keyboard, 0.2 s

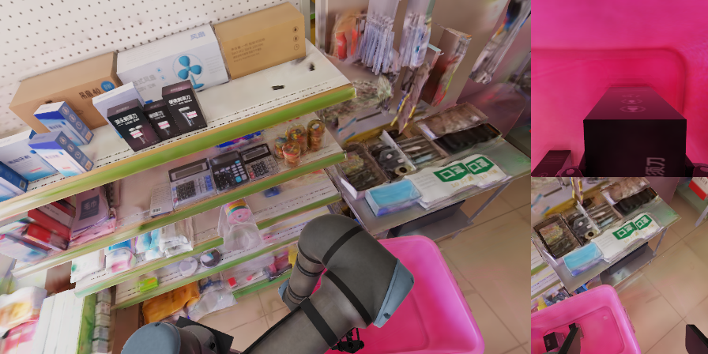R 439 326 177, 16 87 47, 95 -2 -30, 88. L 108 1197 154, 0 100 0, -100 0 -10, 67. Camera 468, -12 79 60, 99 16 0

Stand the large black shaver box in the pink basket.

L> z18
